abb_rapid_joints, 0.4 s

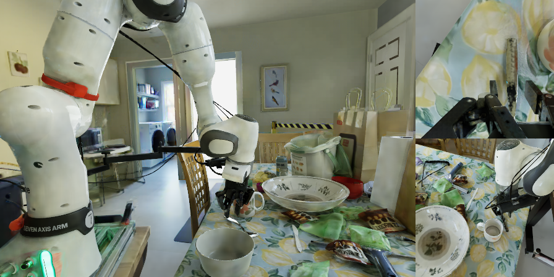R joints 8 24 20 -139 26 161 71, 409 266 43, -11 28 -96, 94 35 -1, 38. Camera 290 -489 380, 6 99 -10, 100 -6 -4
MoveAbsJ [8.1,23.9,20.4,-138.6,26.1,161.3,71.2], vmax, fine, tool0;
g_MoveTo 38.4;

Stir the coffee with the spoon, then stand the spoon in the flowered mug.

MoveAbsJ [7.8,28.1,20.1,-137.0,25.6,163.8,70.2], vmax, fine, tool0;
g_MoveTo 39.1;
